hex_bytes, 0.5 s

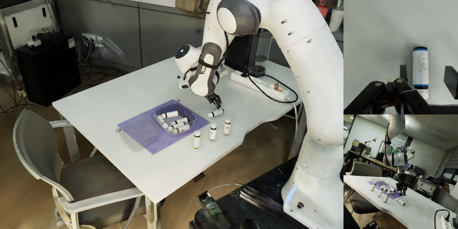R 196 768 1175, 45 85 27, 52 -1 -85, 50. Camera 836, 0 58 82, 100 0 0

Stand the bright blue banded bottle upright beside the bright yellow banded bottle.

7318209078247F57F36DC
